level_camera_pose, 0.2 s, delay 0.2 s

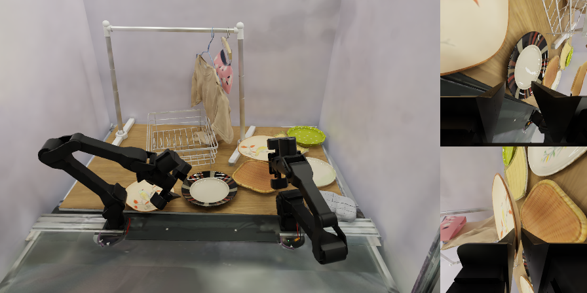R 194 680 1011, -20 43 88, 10 91 -41, 6. L -140 744 912, 48 76 44, 57 -65 50, 45. Camera 822, 0 52 85, 100 0 0
R548670503480543588510591459006 L465686478548576544557435550045

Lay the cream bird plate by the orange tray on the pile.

R531670496451542576523591465000 L456670481577545544540411521046
